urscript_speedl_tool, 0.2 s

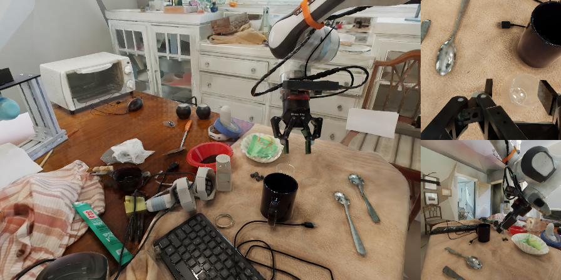R 233 399 602, -2 77 -63, -100 -5 -2, 56. Camera 518, -1 51 86, 100 2 0

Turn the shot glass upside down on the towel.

speedl(in_tool([-0.027, 0.034, -0.009, 0.03, 0.02, -0.03]), a=5)
rq_move(41)
